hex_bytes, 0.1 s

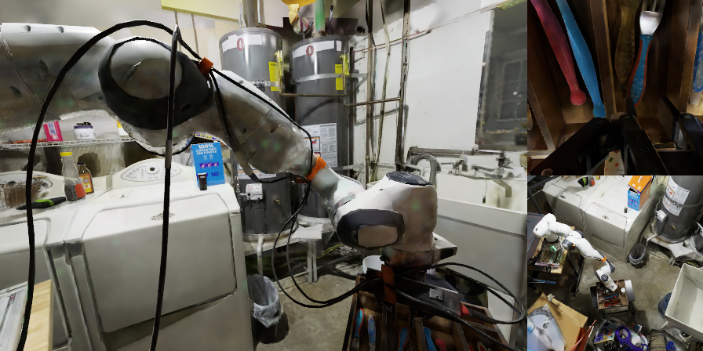R 290 416 416, 13 98 15, -81 1 58, 25. Camera 244, -1 17 99, 100 6 0

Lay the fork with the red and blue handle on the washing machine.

8087FD8267F97F57F8B45
